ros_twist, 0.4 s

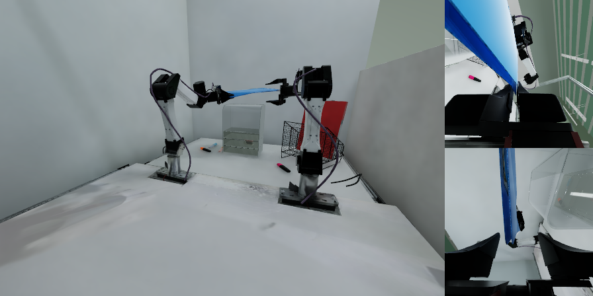R 418 -79 398, 33 94 -6, 7 -9 -99, 89. L 321 112 384, 38 -91 15, -32 2 95, 5. Camera -700 -224 399, 89 34 -29, 36 -93 0

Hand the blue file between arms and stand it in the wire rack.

right_twist: {linear: {x: 0.018, y: 0.027, z: 0.002}, angular: {x: 0.00, y: 0.00, z: 0.00}}
right_gripper: {position: 0.090}
left_twist: {linear: {x: 0.000, y: 0.000, z: 0.000}, angular: {x: 0.00, y: 0.00, z: 0.00}}
left_gripper: {position: 0.000}
